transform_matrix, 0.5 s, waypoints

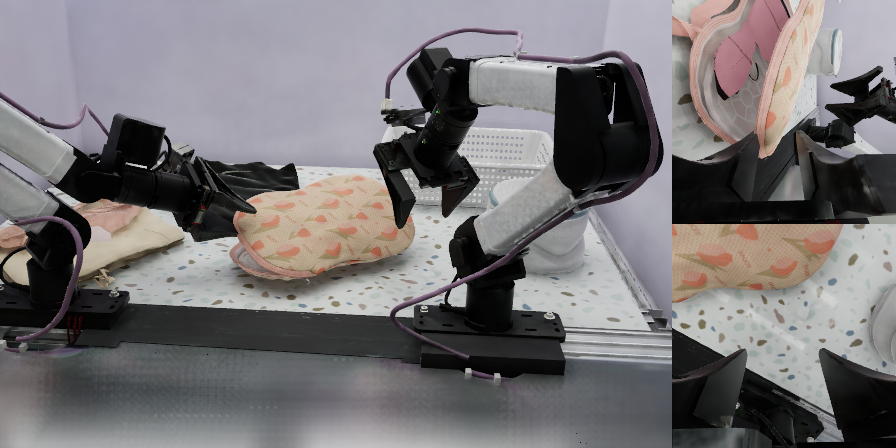R 159 -211 122, 47 30 -83, 56 -83 2, 82. L 150 64 105, 56 -75 -35, -4 -45 89, 39. Camera -948 -181 547, 92 8 -37, 9 -100 1
right matrix: 0.681 0.563 0.467 0.159 0.478 -0.826 0.299 -0.211 0.555 0.019 -0.832 0.122; gripper: 0.082
left matrix: 0.827 -0.043 0.561 0.150 0.484 -0.454 -0.748 0.064 0.286 0.890 -0.354 0.105; gripper: 0.039

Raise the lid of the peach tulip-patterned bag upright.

right matrix: 0.660 0.603 0.448 0.154 0.494 -0.798 0.345 -0.205 0.566 -0.007 -0.825 0.125; gripper: 0.083
left matrix: 0.713 -0.419 0.562 0.114 0.201 -0.646 -0.736 0.032 0.672 0.638 -0.376 0.143; gripper: 0.040
